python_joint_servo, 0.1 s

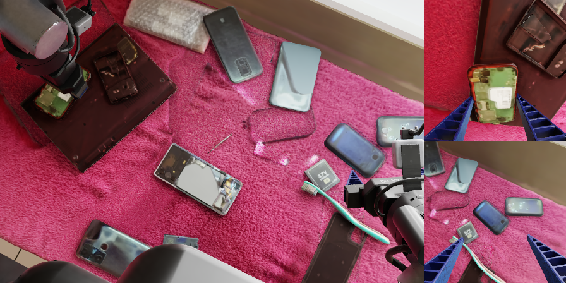R joints -56 -75 73 -116 -41 38 -42, 427 -191 124, 54 31 -78, 50 -86 0, 103. L joints -25 56 -18 -84 58 88 84, 338 400 47, 0 -1 -100, -12 -99 1, 67. Camera 136 -9 1121, 21 10 -97, 44 -90 0
right.servo_j([-0.980, -1.302, 1.273, -2.033, -0.719, 0.662, -0.736])
right.gripper.move(0.103)
left.servo_j([-0.434, 0.980, -0.310, -1.461, 1.008, 1.529, 1.466])
left.gripper.move(0.067)

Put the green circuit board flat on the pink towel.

left.servo_j([-0.437, 1.029, -0.276, -1.535, 1.045, 1.592, 1.434])
left.gripper.move(0.049)
